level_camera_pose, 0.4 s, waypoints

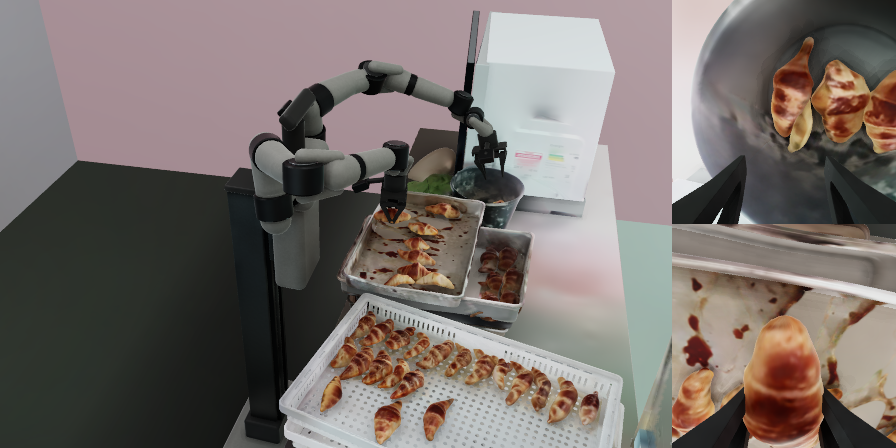R 151 1001 1504, -1 100 1, 14 -1 99, 38. L 488 1055 1815, 24 94 -23, -93 29 23, 49. Base. Camera 1318, 0 56 83, 100 0 0
R538750626499600501514499599038 L622764704524594477407529523049 B500500500

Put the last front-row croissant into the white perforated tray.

R538748626499600501514499599037 L621761704524595478407529523050
